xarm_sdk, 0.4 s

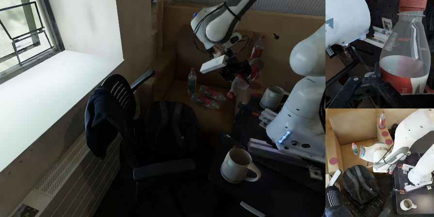R 221 -78 153, -69 -16 -71, 72 -31 -63, 63. Camera 119 683 588, 43 -63 -65, -82 -57 1
arm.set_servo_cartesian([220.6, -78.3, 153.1, -138.5, 18.9, 82.8])
arm.set_gripper_position(610)

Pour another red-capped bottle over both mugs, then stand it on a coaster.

arm.set_servo_cartesian([126.0, -255.2, 152.3, -139.3, 18.8, 66.0])
arm.set_gripper_position(221)
